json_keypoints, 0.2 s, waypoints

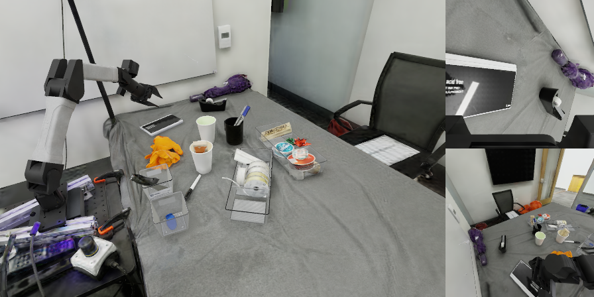R 453 414 151, 55 44 -71, 62 36 70, 44. Camera 260 -734 623, 34 75 -56, 90 -44 -6
{"arm": {"points": [387.9, 361.2, 237.0, 433.5, 402.6, 129.1, 473.2, 425.3, 173.4]}}

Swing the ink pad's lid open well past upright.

{"arm": {"points": [401.8, 390.0, 187.1, 447.4, 433.7, 79.9, 480.8, 465.3, 127.3]}}
